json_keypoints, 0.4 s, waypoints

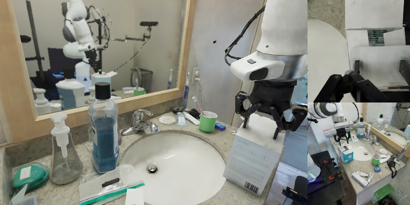R 330 0 177, 0 -32 -95, -100 1 0, 66. Camera 285 466 366, 66 -67 -34, -70 -71 6
{"arm": {"points": [329.4, 37.9, 290.8, 372.5, -0.9, 177.3, 286.5, -0.1, 176.9]}}

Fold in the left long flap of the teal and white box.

{"arm": {"points": [326.5, 10.0, 292.8, 369.4, -21.7, 177.1, 283.7, -23.1, 177.5]}}
